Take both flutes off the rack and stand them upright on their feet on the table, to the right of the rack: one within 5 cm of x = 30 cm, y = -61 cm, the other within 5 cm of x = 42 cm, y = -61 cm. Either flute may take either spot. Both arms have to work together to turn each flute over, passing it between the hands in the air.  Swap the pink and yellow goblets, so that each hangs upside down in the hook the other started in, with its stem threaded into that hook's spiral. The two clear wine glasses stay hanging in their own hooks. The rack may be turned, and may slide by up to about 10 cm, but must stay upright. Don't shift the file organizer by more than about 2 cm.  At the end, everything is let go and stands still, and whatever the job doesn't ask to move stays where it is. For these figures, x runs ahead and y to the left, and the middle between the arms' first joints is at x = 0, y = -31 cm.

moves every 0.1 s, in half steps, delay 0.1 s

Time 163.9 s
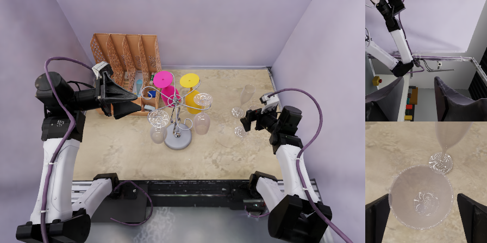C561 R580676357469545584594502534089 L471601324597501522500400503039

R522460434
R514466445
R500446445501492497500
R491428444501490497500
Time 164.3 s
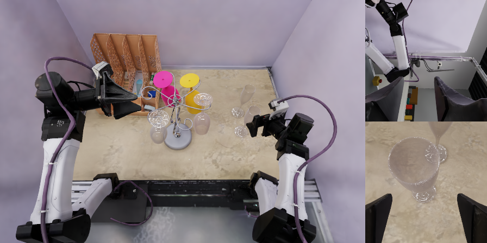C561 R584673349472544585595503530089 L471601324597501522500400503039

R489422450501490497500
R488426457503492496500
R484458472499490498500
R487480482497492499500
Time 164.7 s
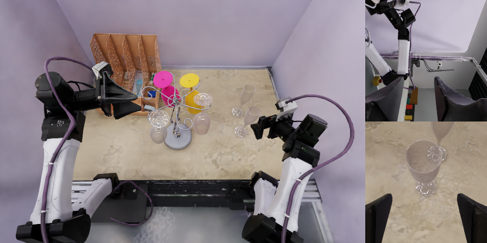C561 R584663343471543585595501532089 L471601324597501522500400503039

R491486491499494498500
R496482495
R497480499505496496500
R498478501505496496500
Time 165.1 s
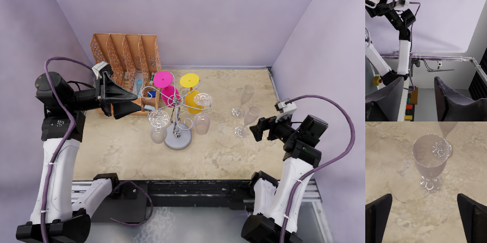C561 R583663341469545583594504533089 L471601324597501522500400503039

R501478502505496496500
R501484502
R500494500
hold
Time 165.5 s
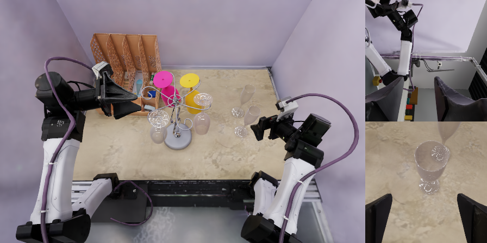C561 R583660341468544584594501535089 L471601324597501522500400503039

hold
hold
hold
hold
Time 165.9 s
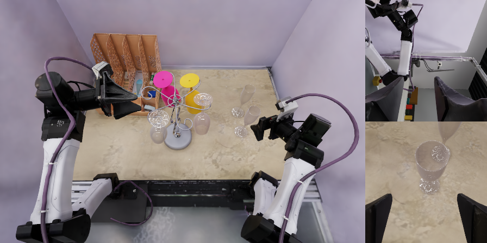C561 R583660341468544584594501535089 L471601324597501522500400503039

hold
hold
hold
hold
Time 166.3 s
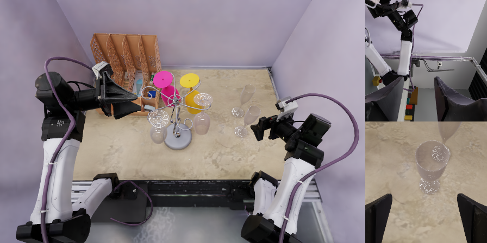C561 R583660341468544584594501535089 L471601324597501522500400503039

hold
hold
hold
hold
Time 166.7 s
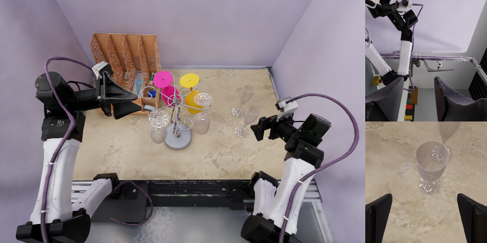C561 R583660341468544584594501535089 L471601324597501522500400503039

hold
hold
hold
hold
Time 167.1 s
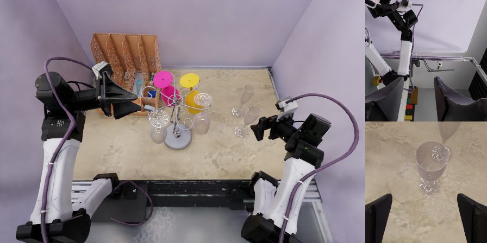C561 R583660341468544584594501535089 L471601324597501522500400503039

done
